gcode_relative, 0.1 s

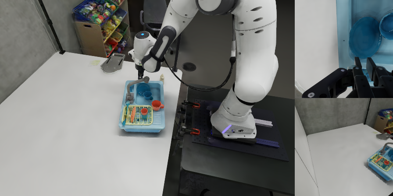R 521 -230 163, 8 -13 -99, -16 98 -14, 17. Camera 300 543 908, 14 -63 -76, -98 -22 0

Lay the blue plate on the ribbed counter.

G91 G1 X-4.6 Y-1.5 Z-1.9 A0.9 B-1.8 C-3.3 S17.4
